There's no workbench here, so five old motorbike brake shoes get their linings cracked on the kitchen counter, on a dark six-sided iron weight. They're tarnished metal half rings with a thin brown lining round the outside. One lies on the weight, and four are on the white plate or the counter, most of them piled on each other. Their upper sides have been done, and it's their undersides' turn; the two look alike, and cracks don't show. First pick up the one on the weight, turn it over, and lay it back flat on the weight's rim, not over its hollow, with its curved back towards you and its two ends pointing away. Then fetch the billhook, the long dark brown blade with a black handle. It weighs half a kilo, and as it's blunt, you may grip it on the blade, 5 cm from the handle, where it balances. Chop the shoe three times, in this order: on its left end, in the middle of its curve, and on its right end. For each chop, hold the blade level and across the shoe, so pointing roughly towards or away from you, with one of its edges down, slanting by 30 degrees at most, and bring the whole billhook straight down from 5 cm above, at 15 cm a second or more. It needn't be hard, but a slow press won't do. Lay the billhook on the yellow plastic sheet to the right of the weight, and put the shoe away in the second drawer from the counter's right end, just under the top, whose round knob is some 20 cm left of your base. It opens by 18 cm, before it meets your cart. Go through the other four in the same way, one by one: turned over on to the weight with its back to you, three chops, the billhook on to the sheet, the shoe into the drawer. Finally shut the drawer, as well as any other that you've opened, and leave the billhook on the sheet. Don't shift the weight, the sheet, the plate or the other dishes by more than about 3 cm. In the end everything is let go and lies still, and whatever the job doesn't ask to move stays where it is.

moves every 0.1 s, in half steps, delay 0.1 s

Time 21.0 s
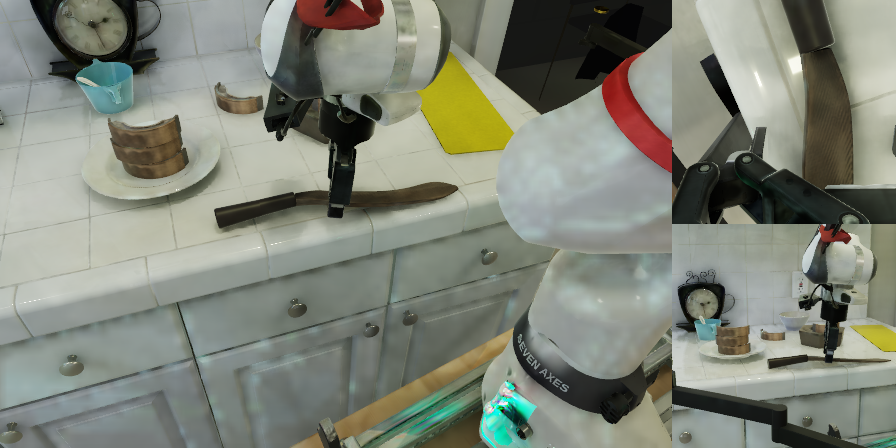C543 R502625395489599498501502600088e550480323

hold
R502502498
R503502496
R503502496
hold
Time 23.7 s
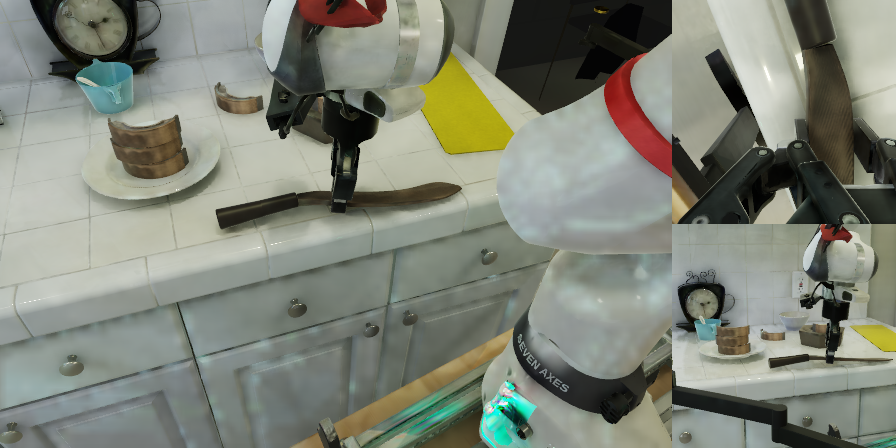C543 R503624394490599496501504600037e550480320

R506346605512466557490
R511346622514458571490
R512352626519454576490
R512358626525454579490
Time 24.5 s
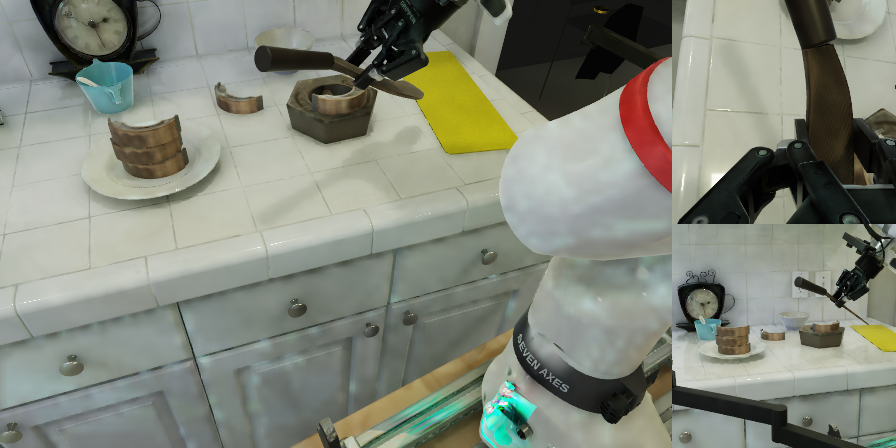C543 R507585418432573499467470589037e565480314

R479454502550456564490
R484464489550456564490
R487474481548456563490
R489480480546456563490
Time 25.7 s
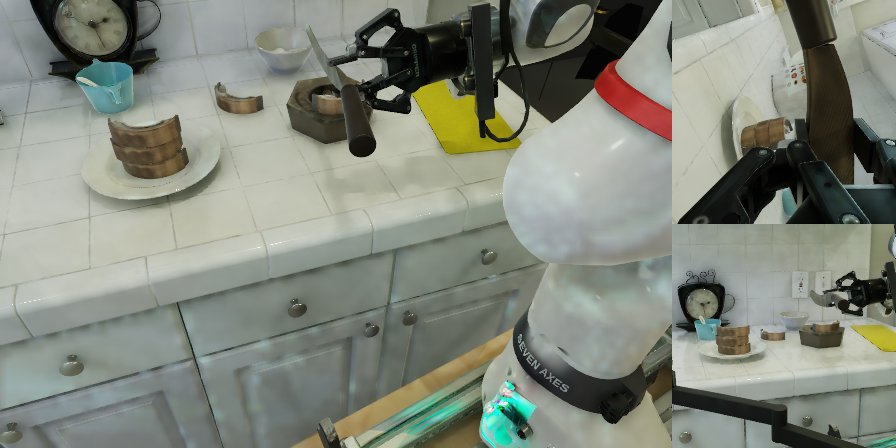C543 R500581406405513472479406528037e565481348

R508492522
R509492520
R507496516
R504502511
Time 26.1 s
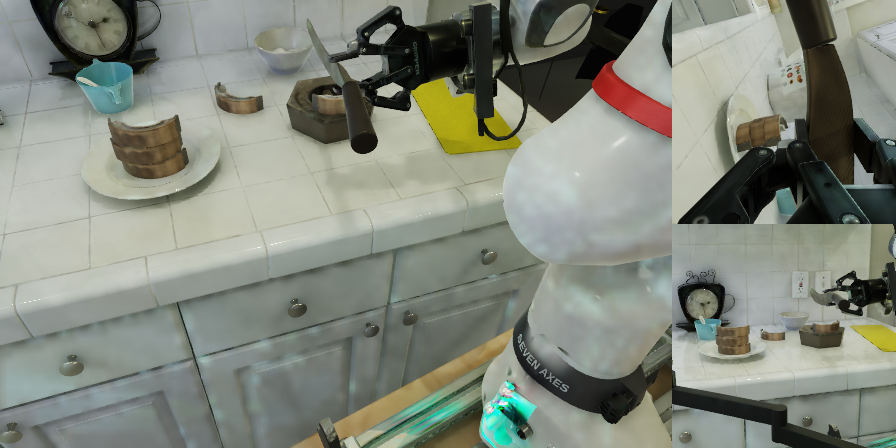C543 R500580408405511472481406527037e565482350

R501504504
hold
hold
hold
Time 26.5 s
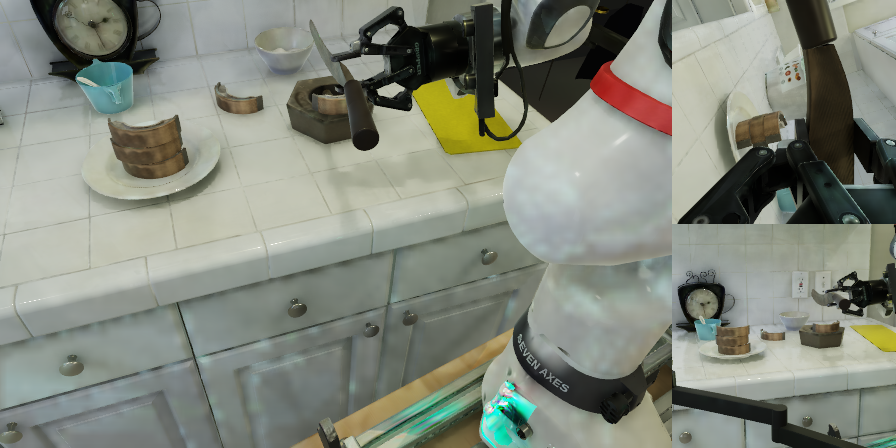C543 R501581409404510472482406529037e565482352

hold
hold
hold
hold
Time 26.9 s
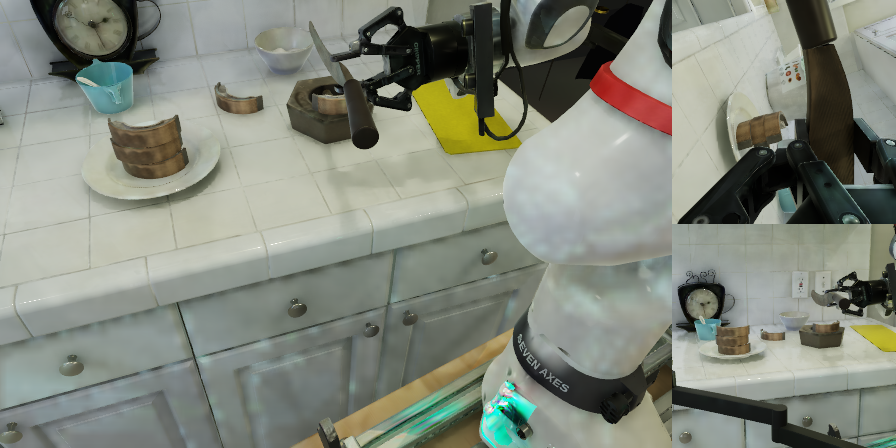C543 R501581409405510472482406530037e564482353

R498552500
R498606500
R498656500
R498692500
R498588502
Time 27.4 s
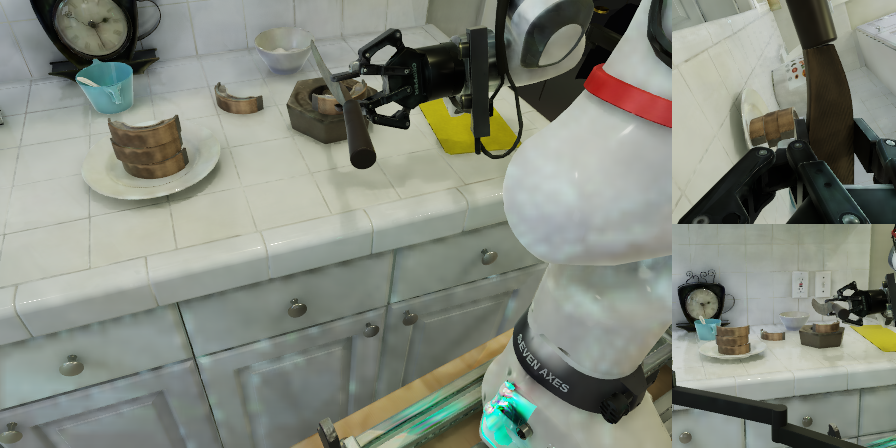C543 R501591409404509473482407531037e563485359

R498472502504496499490
R529390517503496492490
R559342523503494492490
R578376516505492493464
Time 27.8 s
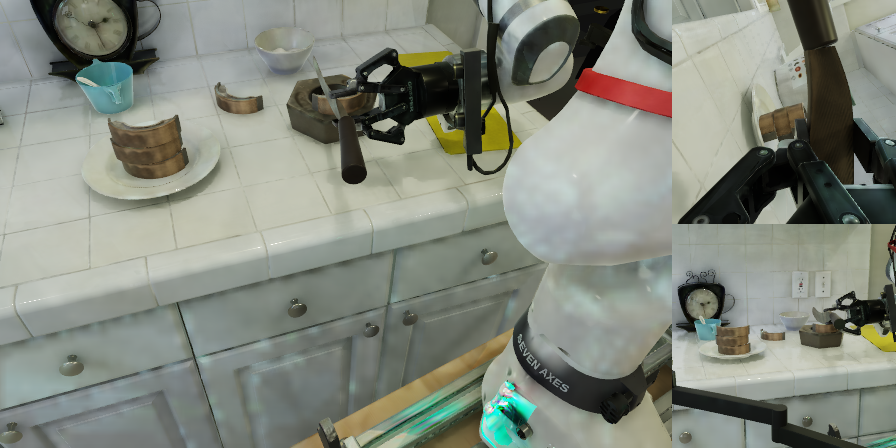C543 R501592411404507471484406531036e562488365

R588434509505494495464
R563548497503496496464
R536640490
R513692486
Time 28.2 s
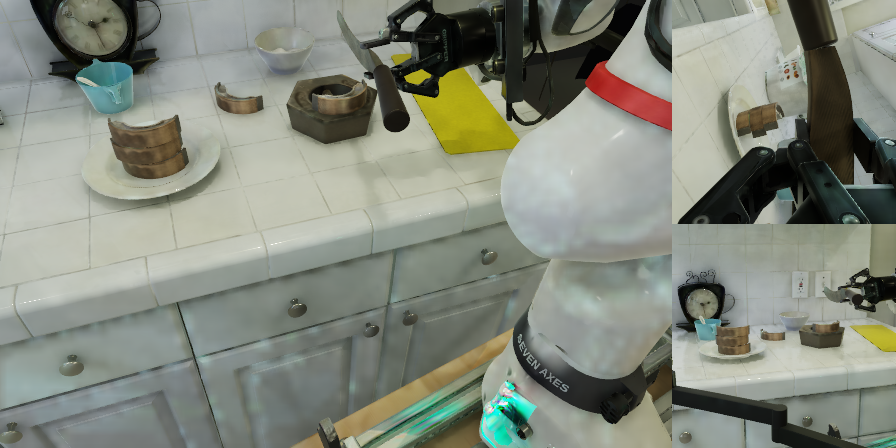C543 R511581415405510471481406529036e566485358

R504716487500494500490
R501590494
R502454502
R527380529499498492462
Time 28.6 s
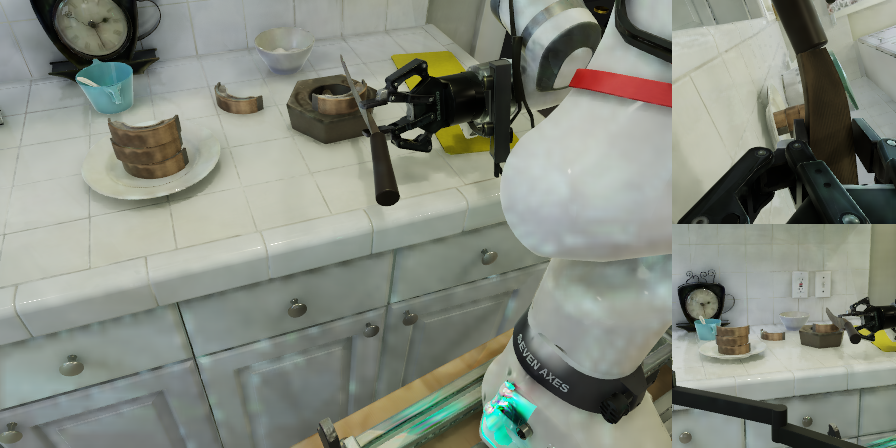C543 R511599412405506468484406529038e563492373

R546332541502496490462
R557370536503494492464
R560432529503492494464
R543550510501494496464
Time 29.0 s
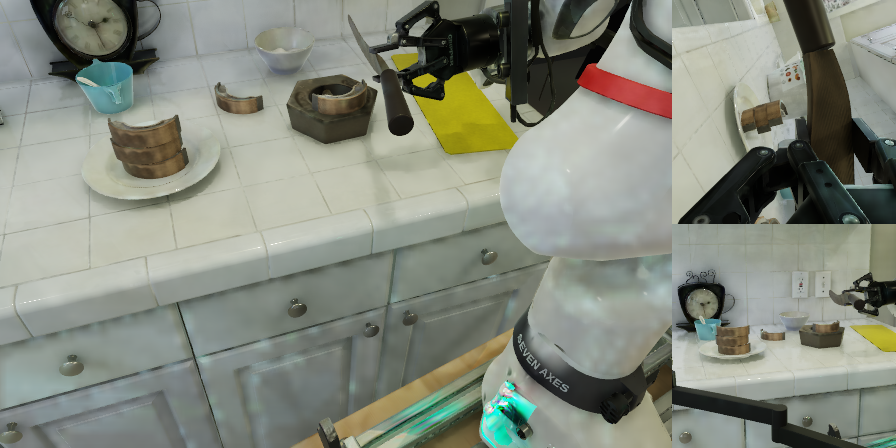C543 R515580420406509467482406528036e566487365

R525644496498494498490
R512696490
R506720491
R505590495
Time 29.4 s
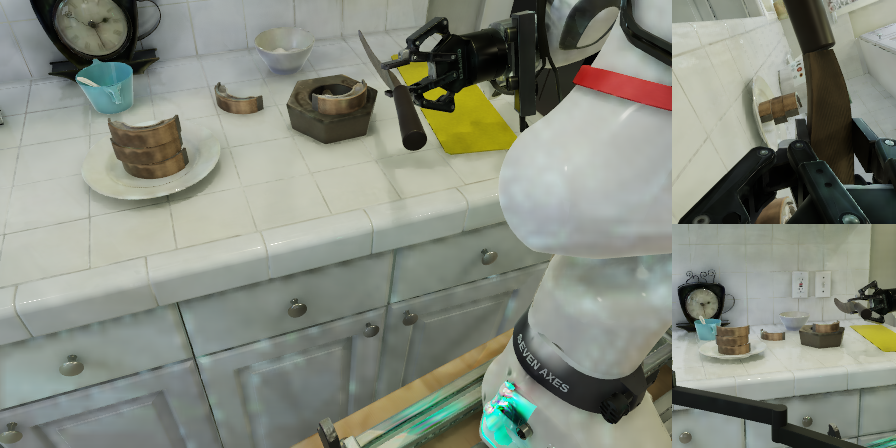C543 R519593420406510467479407530036e566491371

R504450503
R522364516504506499490
R541330521499514492490
R555390522494534477490
